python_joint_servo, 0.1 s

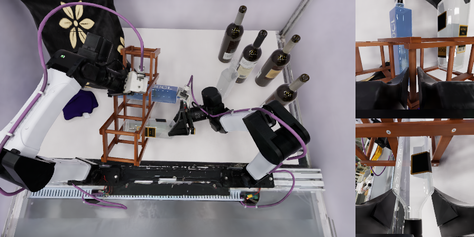R joints 32 102 33 41 -64 21, 186 2 91, -17 97 -19, 70 -2 -72, 66. L joints -20 85 82 -66 31 74, 281 138 219, 11 -59 -80, -97 11 -21, 12. Camera -32 -23 830, 33 0 -94, 1 -100 0
right.servo_j([0.558, 1.786, 0.573, 0.720, -1.125, 0.359])
right.gripper.move(0.066)
left.servo_j([-0.351, 1.480, 1.430, -1.148, 0.545, 1.290])
left.gripper.move(0.012)

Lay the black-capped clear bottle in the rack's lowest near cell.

right.servo_j([0.592, 1.806, 0.599, 0.858, -0.985, 0.410])
right.gripper.move(0.025)
left.gripper.move(0.000)
